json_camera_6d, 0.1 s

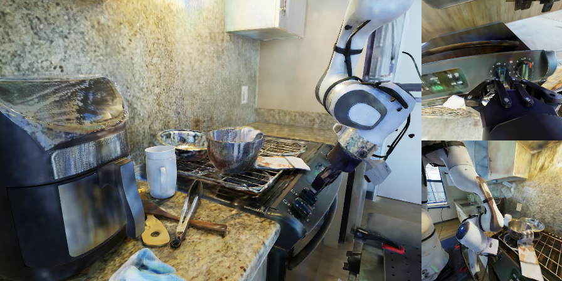R 300 154 754, -40 78 49, -69 9 -72, 20. Camera 335, 0 -97 -25
{"arm": {"position": [0.300, 0.154, 0.754], "rotation": [0.605, 0.624, -0.494, -0.686, 0.094, -0.721], "gripper": 0.020}}

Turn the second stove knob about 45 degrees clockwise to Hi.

{"arm": {"position": [0.298, 0.155, 0.755], "rotation": [0.196, 0.591, -0.782, -0.891, -0.225, -0.394], "gripper": 0.000}}
